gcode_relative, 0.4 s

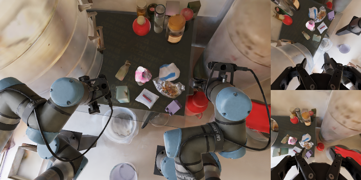R 377 -376 930, 47 -2 -88, 0 -100 3, 88. L 256 69 920, 14 5 -99, -88 -44 -15, 87. Camera 139 -179 1681, 21 11 -97, 15 -99 -8

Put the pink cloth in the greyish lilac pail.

T2 G91 G1 X-1.2 Y-3.4 Z-0.8 A0.5 B0.0 C-0.9 S87.4
